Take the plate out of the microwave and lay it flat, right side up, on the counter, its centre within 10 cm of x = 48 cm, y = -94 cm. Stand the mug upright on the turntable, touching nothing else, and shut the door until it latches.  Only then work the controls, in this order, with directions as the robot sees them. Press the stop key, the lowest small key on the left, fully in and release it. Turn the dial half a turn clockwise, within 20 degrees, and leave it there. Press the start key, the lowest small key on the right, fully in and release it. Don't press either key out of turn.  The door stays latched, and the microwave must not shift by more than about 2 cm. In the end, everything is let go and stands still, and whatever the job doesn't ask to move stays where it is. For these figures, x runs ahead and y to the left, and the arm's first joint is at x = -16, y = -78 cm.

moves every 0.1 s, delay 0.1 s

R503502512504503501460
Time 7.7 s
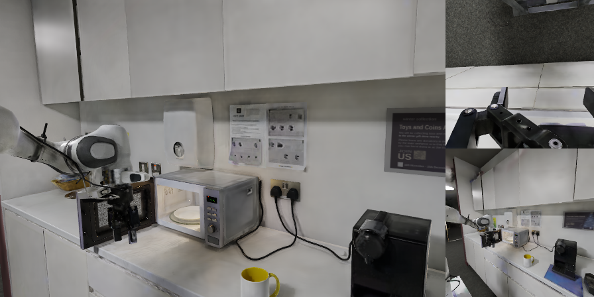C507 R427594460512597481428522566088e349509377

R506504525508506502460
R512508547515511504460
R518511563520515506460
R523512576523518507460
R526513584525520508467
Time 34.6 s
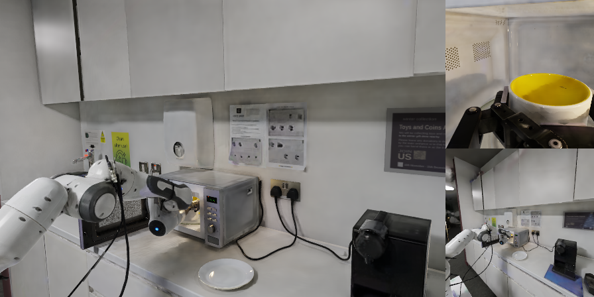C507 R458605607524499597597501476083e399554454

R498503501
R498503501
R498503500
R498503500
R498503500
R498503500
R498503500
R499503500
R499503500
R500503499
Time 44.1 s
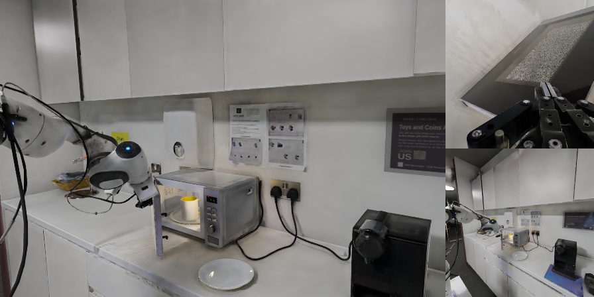C507 R429586536498569572526431567000e366507400

R557492535521502487500
R556493536521505486500
R553494537520506486500
R551495536518508486500
R549496534516508486500
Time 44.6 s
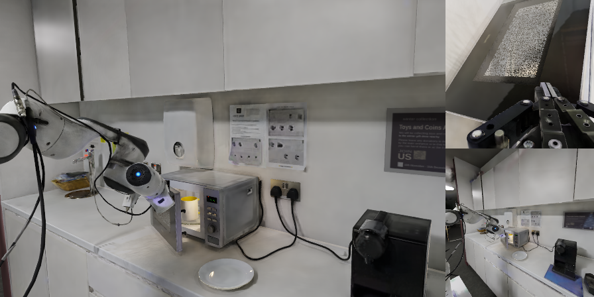C507 R444584543507548588520413546000e372509408

R547497533514508486500
R545497532513508487500
R543497532513508487500
R541497532511507488500
R540499531509506489500
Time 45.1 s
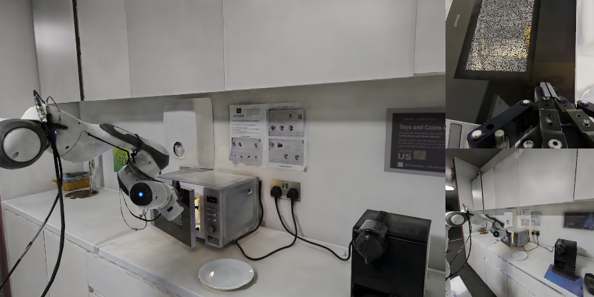C507 R456583551520530593513405528000e379513416

R536499530506505491500
R533500530504504493500
R528500527502503494500
R524500525501502495500
R521501521501502496500
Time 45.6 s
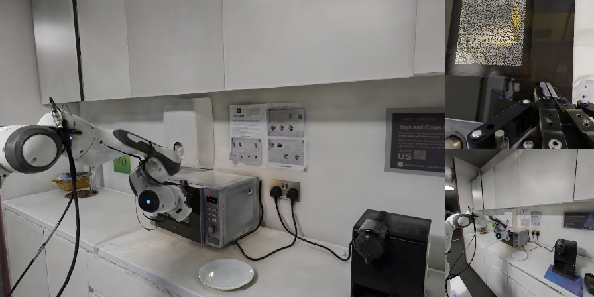C507 R464583557525523594509403521000e383516422

R520501520500502496500
R520501520500502496500
R520501521500502496500
R520501522500502496500
R521501522500501496500
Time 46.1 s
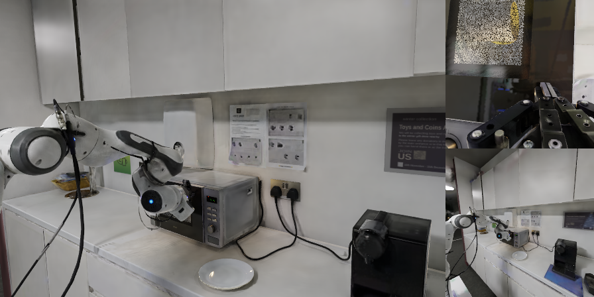C507 R466583559525522594509402520000e385517424

R521501522500501496500
R521501522499501497500
R519501521500502497500
R519501521500502497500
R519501521500502498500
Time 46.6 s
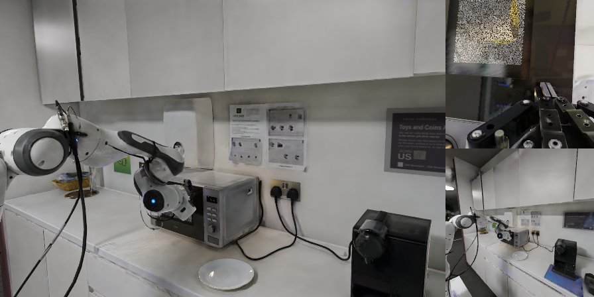C507 R467583560525522594507402521000e385518424

R519501521500502498500
R519501521500502498500
R519501521500502498500
R519501521500502498500
R519501521500502498500
R511502511500502498500
R504504502500502498500
R494510486501503497500
R485515469501503497500
R495531457504505495500
R509542449507507494500
R522547451509508493500
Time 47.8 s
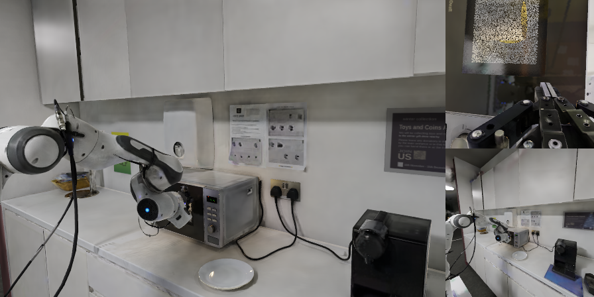C507 R465589554527520594508402518000e385517422

R529550455509509493500
R526540467507508493500
R521531479505507494500
R514518492502505494500
R509508499501503495500
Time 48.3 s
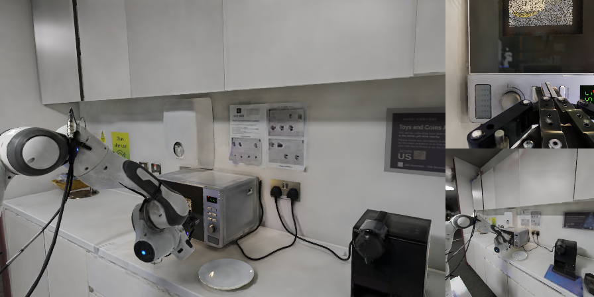C507 R472604539534510593507401508000e388517421

R507503502500503495500
R507501503500503495500
R507502502499503495500
R507502502499502496500
R506503502499502496500
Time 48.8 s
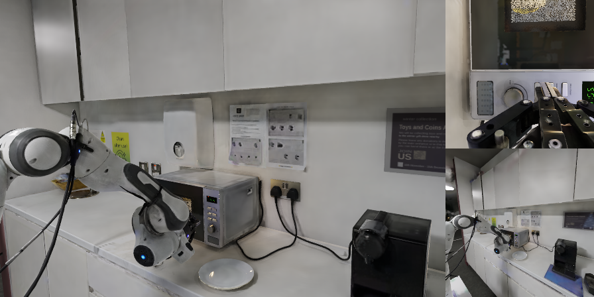C507 R473605538536508593506400506000e389518422

R504503503
R503502504
R502501504
R502500504
R502499502
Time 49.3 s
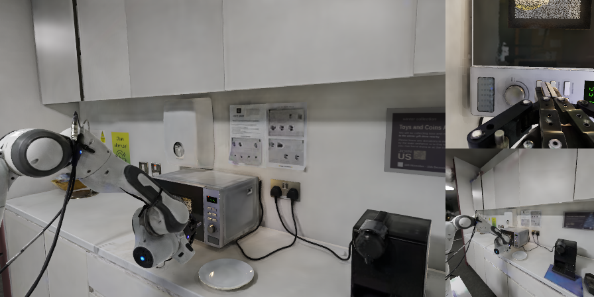C507 R474606538538507592502400507000e389518423

hold
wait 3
R505502507500501501500
R510503515501503501500
R515505521501504500500
R517507524500504500500
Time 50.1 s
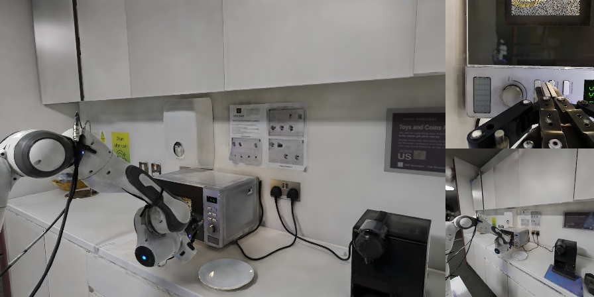C507 R475605540538506592502400506000e390519423

R515508522499503500500
R514506518
R511504514
R510502511
R508502508
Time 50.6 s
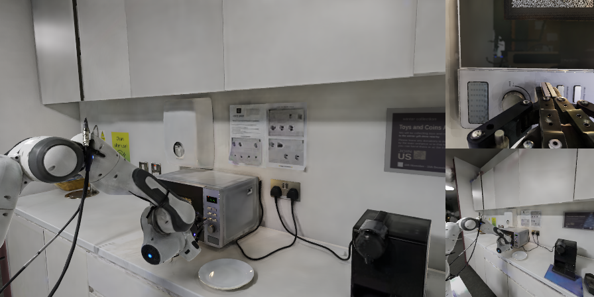C507 R480606547541505591502400504000e393523429

R506501507
R505501506
R504501506
R504501506
R504501506e507504500
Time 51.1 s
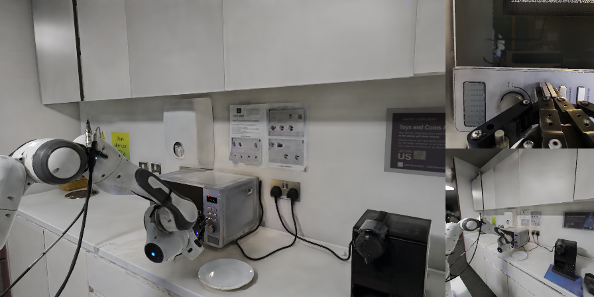C507 R482606549542505591501400505000e394525430

R504501506e507504500
R505501506
R505501506
R505501506
R505501506
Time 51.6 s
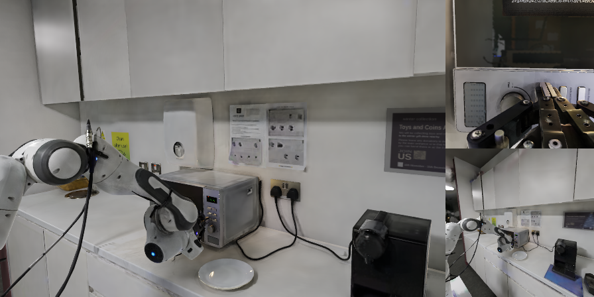C507 R482607549542505591502400505000e394525430

R505501506
R505501506
R505501506
R498499498
R491498489
R484498478
R477498468
R481506467497501502540
R487514469496502502540
R496520477496502502539
R502525484495502502529
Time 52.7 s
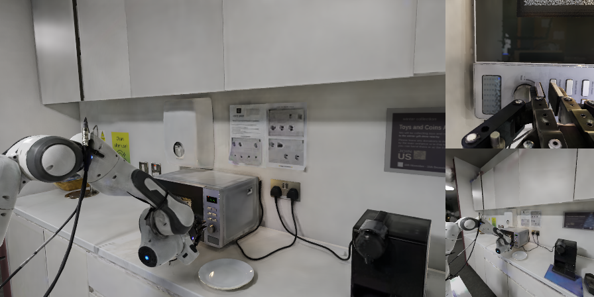C507 R479611543542509590504400508018e393523428

R506519494496502502520
R509514502497501502511
R512507509
R514503513
R513500514
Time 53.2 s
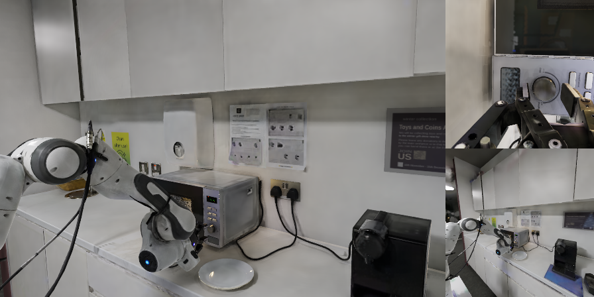C507 R481616542544512589505401511043e395524429

R512500513
R507500509
R504501506
R501502503
R500502501
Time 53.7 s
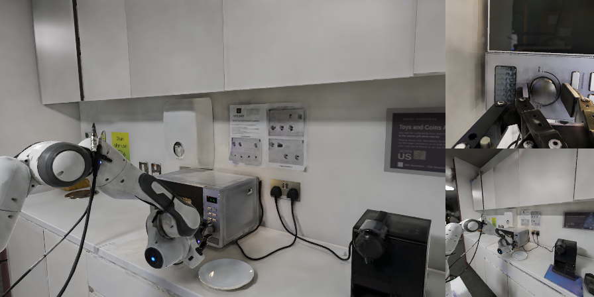C507 R485616545544512589504401512043e396527431

R499502501
hold
hold
hold
hold
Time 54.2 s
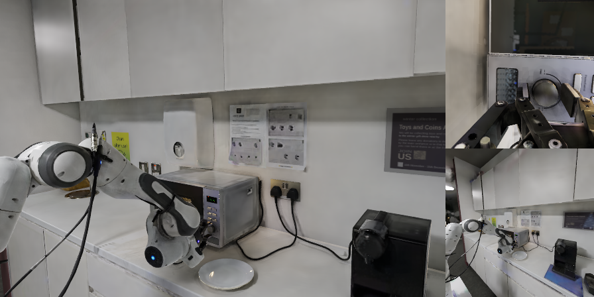C507 R485616546544513589505401512043e396527431

hold
hold
hold
R499500500500500499460
R499500500500500499460
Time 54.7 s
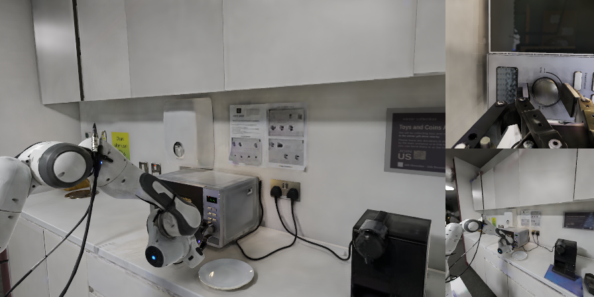C507 R485616545544514589507401512041e397527431

R499500500500500499461
R499501500500500500471
R499500500500500500471
R499500500500500500471
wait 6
R499500500505502511490
R499500499511504522490
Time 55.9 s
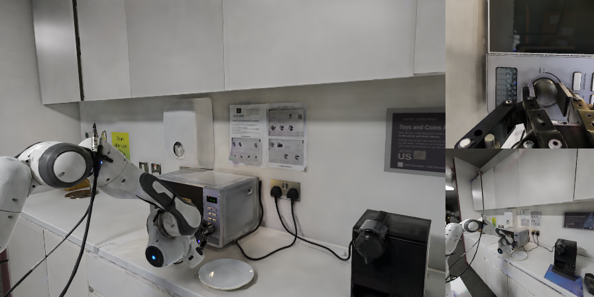C507 R485616545544513589507401512030e397527431

R499500499518505535490
R499501499522507543490
R499501499525508550490
R499501499527508555490
R499501499529509559490
